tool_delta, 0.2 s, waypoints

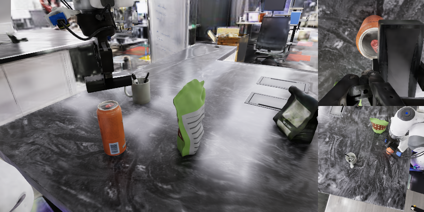R -145 188 514, 0 100 0, -38 0 92, 47. Camera 409, -1 47 88, 100 3 0

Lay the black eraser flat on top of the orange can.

R508479509500500502460
